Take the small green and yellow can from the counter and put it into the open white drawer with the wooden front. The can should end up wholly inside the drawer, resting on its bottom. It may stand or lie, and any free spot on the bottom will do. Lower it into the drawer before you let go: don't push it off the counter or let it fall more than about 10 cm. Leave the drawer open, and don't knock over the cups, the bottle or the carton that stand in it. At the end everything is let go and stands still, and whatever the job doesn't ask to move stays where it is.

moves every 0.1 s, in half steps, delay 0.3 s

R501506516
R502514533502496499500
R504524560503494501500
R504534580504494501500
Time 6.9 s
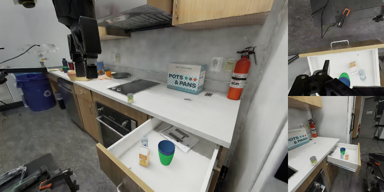C522 R467519317501599484436513575088e375456252

R506538592505494503500
R505540597505494503500
R508540598505494503500
R508536598505494503500
R508532600505494503500
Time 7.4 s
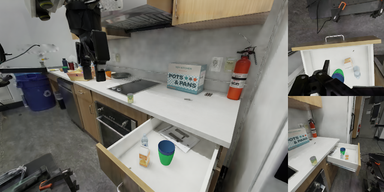C522 R468524328503599486432512572088e379453255

R509530602506494505500
R509530602506494505500
R510530604506494505500
R510530604505494503500
R510532604505494503500
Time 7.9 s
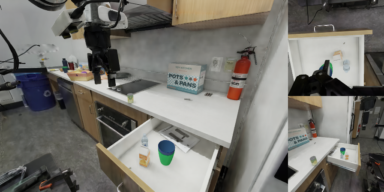C522 R469532344502599488427510568088e388449263

R510532604505494503500
R510532604506496505500
R510532604506496505500
R510532604506496505500
R510532606508494504500
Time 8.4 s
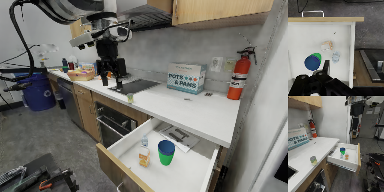C522 R471539361503600491424508564088e397447274

R508532606508494504500
R508530606505494503500
R508530606505494503500
R509530608505494503500
R511532608506494505500
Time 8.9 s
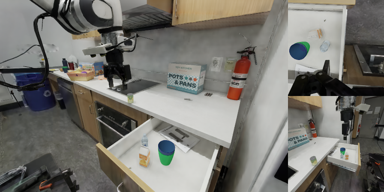C522 R472546378502600494420505560088e406447285

R511532608506494505500
R513532607506494505500
R511532608505494503500
R511532608505494503500
R511530608505496503500
